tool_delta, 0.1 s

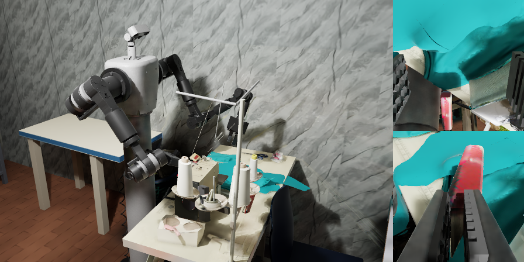R -78 847 1813, 74 43 52, 58 0 -82, 7. L 207 771 1932, -33 92 -20, 46 -2 -89, 49. Camera 984, 0 34 94, 100 0 0

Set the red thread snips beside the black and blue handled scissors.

R542502550495501502493 L480502508504499511499
